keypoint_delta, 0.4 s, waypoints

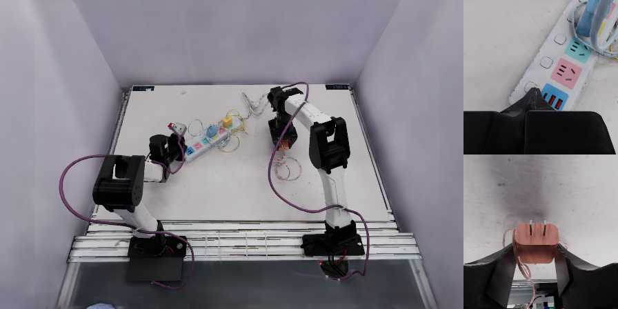R 192 895 574, 6 100 0, 99 -6 11, 44. L -217 897 578, 33 43 84, 93 0 -37, 0. Camera 946, -2 86 51, 100 2 0

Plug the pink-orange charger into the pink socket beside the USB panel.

R454465472537496492438504506 L500513488498522489498523489
